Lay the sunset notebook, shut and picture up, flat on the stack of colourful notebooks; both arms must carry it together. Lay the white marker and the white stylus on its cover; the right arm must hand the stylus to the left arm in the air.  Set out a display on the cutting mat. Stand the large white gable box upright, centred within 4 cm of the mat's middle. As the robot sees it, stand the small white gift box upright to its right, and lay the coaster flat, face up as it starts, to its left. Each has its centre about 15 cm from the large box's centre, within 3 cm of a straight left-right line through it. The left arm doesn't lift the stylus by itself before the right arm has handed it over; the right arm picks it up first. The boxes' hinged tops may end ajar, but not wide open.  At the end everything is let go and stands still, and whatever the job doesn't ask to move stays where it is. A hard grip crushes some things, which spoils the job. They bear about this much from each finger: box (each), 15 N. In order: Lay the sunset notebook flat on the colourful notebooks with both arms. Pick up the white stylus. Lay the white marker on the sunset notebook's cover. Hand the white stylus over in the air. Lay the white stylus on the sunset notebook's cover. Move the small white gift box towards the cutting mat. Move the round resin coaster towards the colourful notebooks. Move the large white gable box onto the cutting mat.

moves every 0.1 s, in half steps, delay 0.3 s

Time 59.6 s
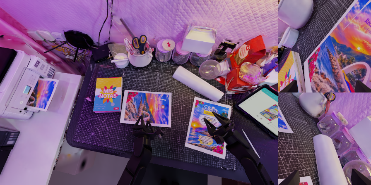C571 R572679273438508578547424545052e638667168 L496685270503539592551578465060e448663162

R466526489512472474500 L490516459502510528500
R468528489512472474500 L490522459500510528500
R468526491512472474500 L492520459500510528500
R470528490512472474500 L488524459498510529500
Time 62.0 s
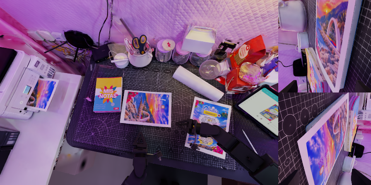C571 R539695264412541523461409510052e639661204 L491692252500534594501594466060e438652154

R501502504
hold
hold
hold
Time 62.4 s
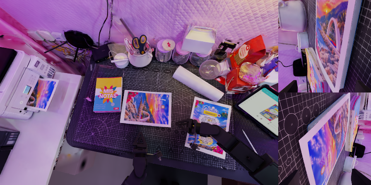C571 R539695265412541523460409511052e639661204 L491692252500534594501594466060e438652154

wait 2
R496504501
R492508501
R486514502
R480518503502500500500
R476524504
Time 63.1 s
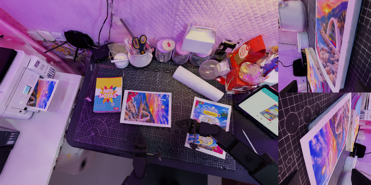C571 R538696265412542523459409511052e638661205 L491692252500534594501594466060e438652154

R476526504
R477522506
R479518505
R477508508 L502502502
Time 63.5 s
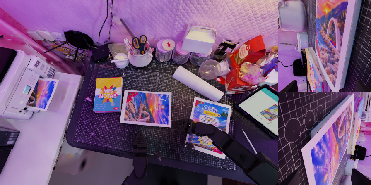C571 R533700266412542523459409509052e634663206 L491692251500534594501594466060e438652154

R477502508 L503504504501500496500
R477498510 L504510512501500492500
R477500508 L503516518498498490500
R481500507 L503518522500498488500
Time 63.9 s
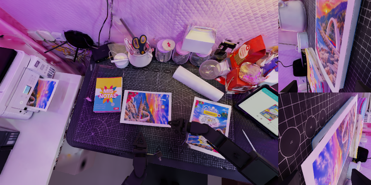C571 R529702267412542523459409510052e630664208 L491692251501534594501594466060e438652154

R483500505 L504512528502498486500
R490498504 L502516526500496486500
R496496503 L502514528502496488500
R500496502502502502460 L504514528502496486500
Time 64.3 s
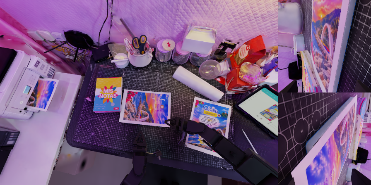C571 R525702268412542523459409510052e627665210 L491696253504536593506593464060e438653156

R502496502502502502460 L504514526500496486500
R502496498500500502462 L503508522500496490500
R504498497500500502483 L501502520503496491500
R508502497500502500491 L500498514503496493500
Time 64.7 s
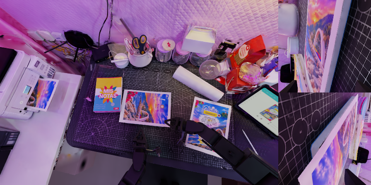C571 R525702268412542523459409510018e626665210 L492700256507536593513592463060e439655158

R510502496498502500491 L500496512
R510496496501500504492 L500496512
R510488496504500510492 L500496512
R512488496504502514492 L500496512
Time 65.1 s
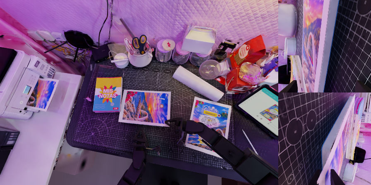C571 R524701268412540523460409508010e626665210 L492701257508536593515592463060e440656159

R516492498502502512494 L500496510
R517502495500504510495 L499498506
R519508493497504509500 L499498504
R521516493495504505500
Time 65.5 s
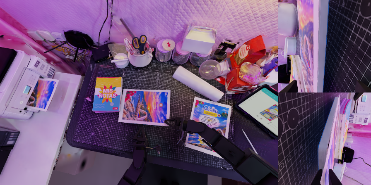C571 R523695269408531524469405502005e627665210 L493701258507535593516592464060e441657159

R522512497497504505500
R522508497499504508498
R520508497499504506498
R521516495496506501499
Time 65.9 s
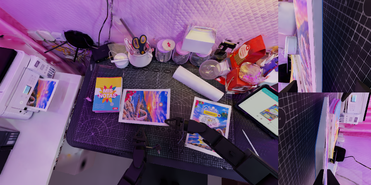C571 R523693269406525524474403500003e627666209 L492701258507535593517592464060e441657159

R519514495496504499499
R519512495496504501499
R517512495
R519514495496504499499
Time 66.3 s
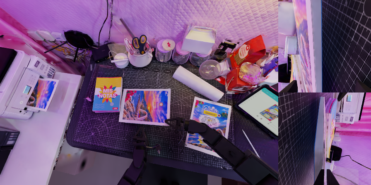C571 R523693269405522524477403499002e627666208 L492701259507535593517592464060e441657159

R514512496
R510506498
R506504497
R504502497
hold
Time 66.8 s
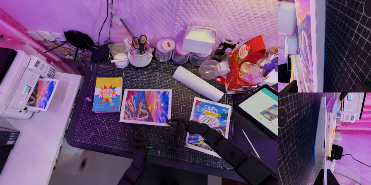C571 R525694268406522525477403500002e627666207 L492701259507535593517592464060e441657159

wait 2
L501500504
L499500508
L499498520
L498500529
L497498535
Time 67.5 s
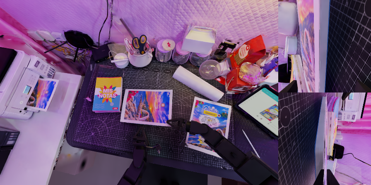C571 R525694268406522525477403501002e628666206 L493700259507535594517592465060e441658160

L497500535
L497502531
L496502529
L495502521
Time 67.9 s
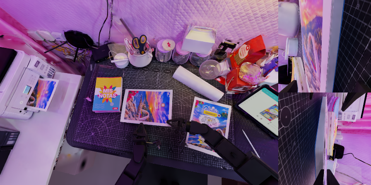C571 R525694268406522525477403501002e628666206 L493700266507535594518592465060e442659164

L497502517
L496504513
L496502511
L497502505
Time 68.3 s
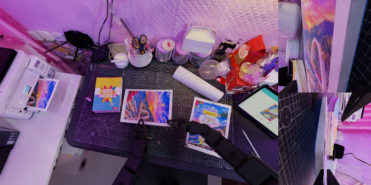C571 R525694268406522525477403501002e628666206 L493700270507534594518592465060e442661167

L496502501
L496502499498502502460
L496502501498502502460
R500500500494500503499 L496498501503500506460
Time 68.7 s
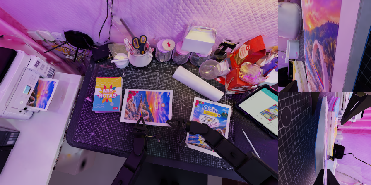C571 R526694268406523525477403501002e628666206 L493700272507534594518592465060e443662169

R500502500490500504499 L498490502507500505476
R500504502484500504498 L496488503510498511482
R500506502479502507498 L494486503515498516482
R500508502479502507498 L494488501515498516484
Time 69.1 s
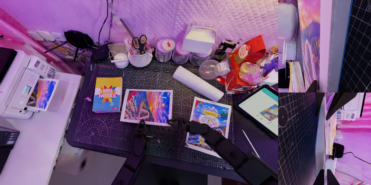C571 R526693268406521526479402504002e628666206 L493702271507535593516592464019e443662169

R498512500477502508498 L494494499513498516485
R498514500481500505498 L498500498508498513486
R496512501488500502498 L498504498504500510487
R496510501494500501498 L498504498501500506488
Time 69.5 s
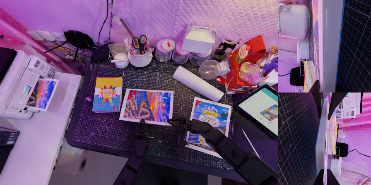C571 R526693269405519524485403519003e628666206 L493698272503525597507597475014e444662168

R496510501 L498506498501500504488
R496510501 L498506498
R496508501 L498508498
R496508501 L498506498
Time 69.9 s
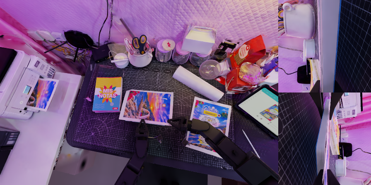C571 R526693269405519523486404522003e627667206 L493697272502523597505597477013e444663168

R498506500 L498506498
R498506500 L498506498
R498506500 L500504498
R500504500 L500504498
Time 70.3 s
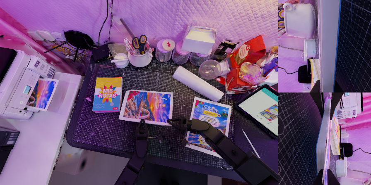C571 R526694269404519522486404523003e627667206 L493697272502522597505597477013e444663168

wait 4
Re514484522
Re525468545
R502500500503496495497e532454562
R504498501e530450566
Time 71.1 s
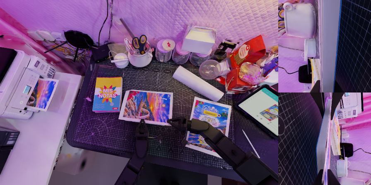C571 R526694269404518524489404526004e628665208 L492698272501522598504597478013e444663168

R504498501e526446567
R504498501e521442572
R504500501e516438574
R504500499e510436577
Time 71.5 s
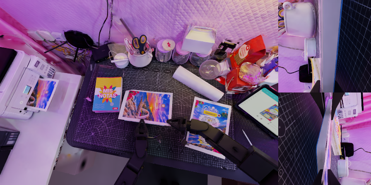C571 R525695269404519523487404524004e631659216 L492698272501522597503597478013e444663168

R504500499e503436574
R504500499
R504502499
R504498501
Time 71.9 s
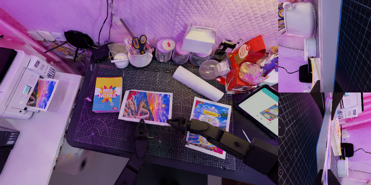C571 R525695269404519522486404524004e633652226 L492698272501522597503597478013e444663168

R504502499
R504502499
R504504499
R504502499
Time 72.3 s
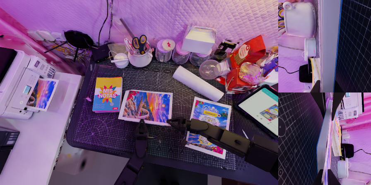C571 R525695269404519522487404524004e633649229 L492698272501522598503597478013e444663168

R504502499
R504502499
R504502499
R504502499
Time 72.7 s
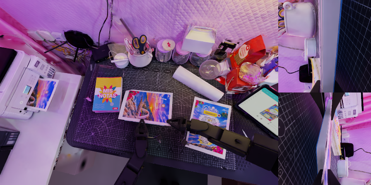C571 R525695269404519522487404524004e633647231 L492698272501522598503597478013e444663168

R504502499
R504492499 L500488500500502500490
R502480498500502498497 L498478500
R497458496500506498497 L495452505502506500490
R489436496502506500497 L488432504502508500490
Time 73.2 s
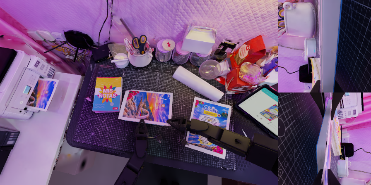C571 R526694269404519522486404524004e633647231 L492697272501523597503597477013e443662169

R474426500504506501497 L473426510506508499490
R463426510509506503497 L460424518510508498490
R446438516507506503497 L443438527508508501490
R428448517505506503497 L428446531508508501490
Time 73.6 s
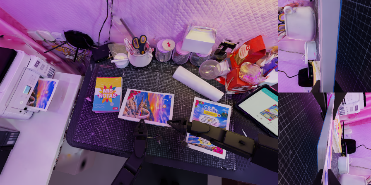C571 R524688267406523527484405527004e635645232 L491691272506525597503597474013e438658169

R438456520507506503497 L434456528509506503490
R438468520505506503497 L432468531509504503490
R433480523504508501497 L432482531506506499490
R434484520504508501497 L432482531507504503490
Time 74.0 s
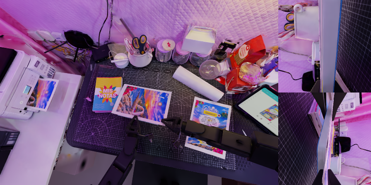C571 R514680269408522532486404526004e630644236 L482684276513523596502597476013e429651172

R433488523504508501497 L428484531507504505490
R427492523502510502497 L426490532504506501490
R431492523504508501497 L428490531505504503490
R430494519502508502497 L428490531505504503490
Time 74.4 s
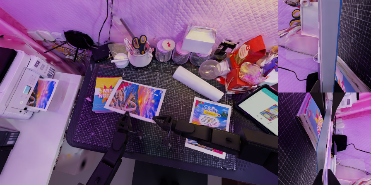C571 R504678271410522537487404525004e620646239 L472682281519521596503597478013e423645174

R428496519502510500497 L428494531502506502490
R432496521502510502497 L428494531503506506490
R433490525504510501497 L429486535507506505490
R429494525502510500497 L427490538504506501490
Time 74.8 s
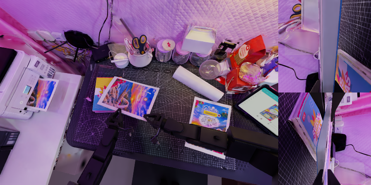C571 R492679274412523541486404525003e608648242 L460683285525521595504597477013e419640176

R435494522502508502497 L430494531
R448496520502508502497 L444494529505502505490
R456504517502508502497 L451500526505502503490
R468502513 L462502518
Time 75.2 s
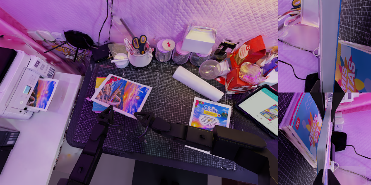C571 R480678277414523546487404525003e596649243 L449683290530520593503598478013e417637180

R474506512 L468506515
R476508514 L472508514
R478510514 L472508514
R485512510 L477512510
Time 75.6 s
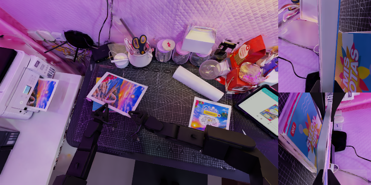C571 R475680279415523548488404524004e589649242 L444685292532519593502598479013e416637182

R487512508 L481512509
R487512510 L481514507
R491506509 L485508506
R493506507 L489508506
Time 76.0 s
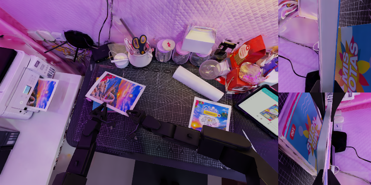C571 R472682281415523548488404524004e585649242 L441687294532519593502598479013e417638184

R493506505 L491508505
R495510505 L488510504
R494508503 L488508504
R494506503 L490508504
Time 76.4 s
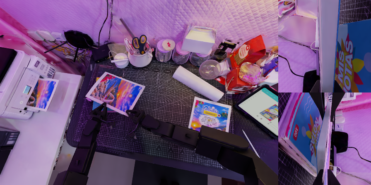C571 R471684281415522548488404524003e584650241 L440689294532519593502598479013e418639185

R494504503 L488504504
R494502501 L488502504
R494502501 L490502502
R494502501 L490502502
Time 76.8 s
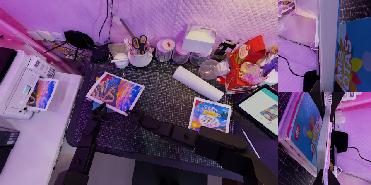C571 R471685281415522548489404524003e583650241 L440690294532519593502598480013e418640185

R494502501 L490502502
R498502502 L492502503
L494502503
L494502503
L494500501
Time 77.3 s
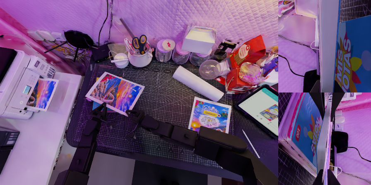C571 R471685281415522549489404524003e583651241 L440690294531518593501598480013e418640185

L496500501
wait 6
R502498500500498500523
R504498497500498500523
R526482484500500502517 L486502504
R550472470 L479502507502500502490
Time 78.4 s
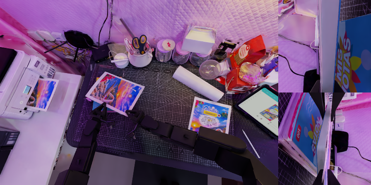C571 R471686281416523549488404524008e584651240 L439690295530518594501598480013e418640185

R540472474 L483502507
R538468474495502507500 L467504509501500504490
R542458469489508510500 L452504516503502506490
R547454464490506512500 L442504519503500508490
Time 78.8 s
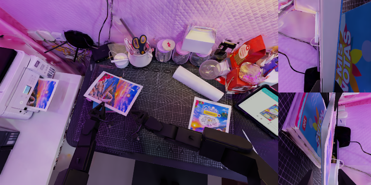C571 R479686280418525551486404525025e591652240 L436691296529518594500598481013e419641187

R561464472487510510500 L444506519499498508490
R561460474483512511500 L452504516499500508490
R552458472486510512500 L460504514499500506490
R555458473488512512500 L477504510495500505514
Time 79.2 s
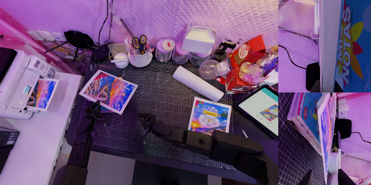C571 R489683276422527556491406533025e601654237 L427692299529517594497598483013e419641190

R559458473483514511500 L495504505490502504500
R555460473485512510500 L504504501490504504500
R555456475488512512500 L515494506494506503511
R559458473486514512500 L517492507492506503509
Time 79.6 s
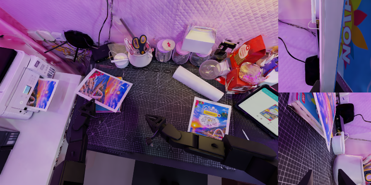C571 R501679272428532562499410545025e612656232 L420694301526523594494597478024e418640193

R557460473487512510500 L520490509494508501505
R559468473485512510500 L520490497498508500512
R562470472486514512500 L516488485500506500512
R559476473487512510500 L515492481500506498507
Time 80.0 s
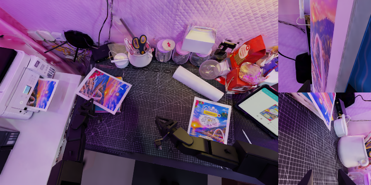C571 R513675269434535566508416553025e622657226 L419696301525529592492596472034e417638194

R558486471487512508500 L510492462498506498500
R560484470485514510500 L505482455
R558488469485514510500 L503478453
R562492470487514508500 L514452484500504498500
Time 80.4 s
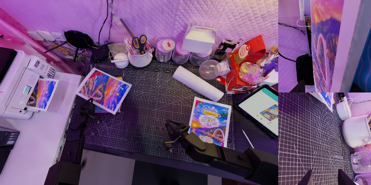C571 R525674265440540569517422560025e631658219 L419694299525530592492596472045e415635192

R562490470485514510500 L526428508502502498500
R559490473487514510500 L536416521504506499500
R561492472487514508500 L545436542500502498483
R560492470485514508500 L553462557495496497483
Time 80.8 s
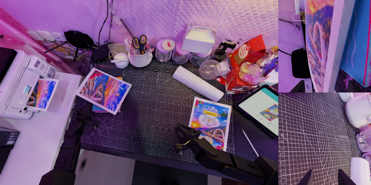C571 R538675260447546571528430566025e640657210 L415690292522534592492594467045e412630188

R559490475487514508500 L558464564499496496492
R561490472487514508500 L565464567499498496500
R562490470487516510500 L561472566493496497500
R559490473487514508500 L558470562495498497500
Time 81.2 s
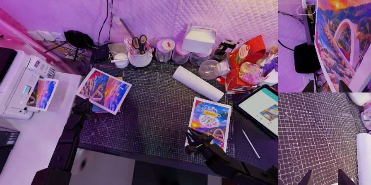C571 R550677255454552572537438569025e648655201 L418683302514538592493593463027e410626191

R559494473485514506500 L560472564497498496500
R561488476487516508500 L560488564495494497500
R559490475489514508500 L560490562497496496500
R559494473489514508500 L562504559495496495500
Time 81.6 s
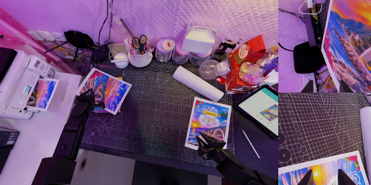C571 R562679251460558571548447570025e656651192 L422681313505544589494590456027e412629200

R561492472487516508500 L552516559491492497500
R557492475487514506500 L550512559493492497500
R557490475487514508500 L552512561493494497500
R559488477487516508500 L548516563492492499500
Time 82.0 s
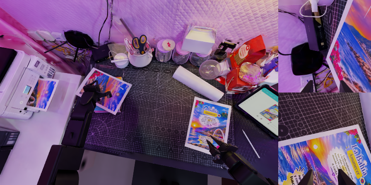C571 R576681246467565569558457569025e664644185 L429681326498549587499587451027e417633211

R559492475489514506500 L548512559494492499500
R557492477489514506500 L552512561493494497500
R559494475485516508500 L546516562492492499500
R555490477489514506500 L544512562494492499500
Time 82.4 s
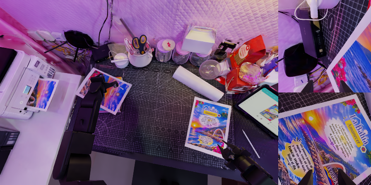C571 R588682241472571565567466566025e671635178 L435683337490554584503584446027e425638224

R557490477490514504500 L547512555493494497500
R557492475487516508500 L540516550492492499500
R557494477487514506500 L535510545494494499500
R560494485488514504500 L533504529
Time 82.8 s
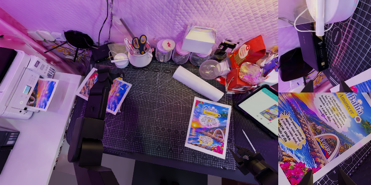C571 R600683236476576560576476561025e676623174 L440686348483559579508581441027e435640237

R561500487487518506500 L520502513
R561502489488516502500 L515500506
R563512500488514500500 L517496507
R568522508486518502500 L522490509
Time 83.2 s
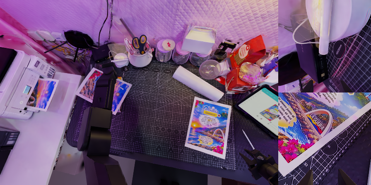C571 R611684231478582553583487554025e680612171 L442689354479562576511578439027e441639244

R571520517490518500500 L524490509
R566512518494514499500 L523490507
R554506522496512501500 L524490509
R548502523498512500500 L521492507
